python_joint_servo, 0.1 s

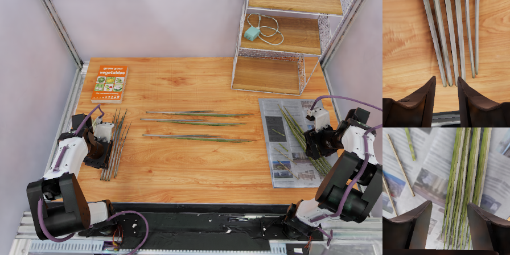R joints -32 84 54 -46 -27 -56, 263 -413 66, 42 25 -87, 47 -88 -3, 45. L joints 15 73 41 -45 5 25, 203 355 44, 24 -3 -97, -19 -98 -1, 23. Camera -168 8 960, 50 2 -86, 2 -100 -2
right.servo_j([-0.551, 1.473, 0.938, -0.797, -0.467, -0.970])
right.gripper.move(0.045)
left.servo_j([0.254, 1.276, 0.719, -0.794, 0.090, 0.435])
left.gripper.move(0.023)

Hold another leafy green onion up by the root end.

right.servo_j([-0.492, 1.430, 0.980, -0.913, -0.569, -1.059])
right.gripper.move(0.046)
left.servo_j([0.194, 1.293, 0.811, -0.881, 0.121, 0.544])
left.gripper.move(0.024)
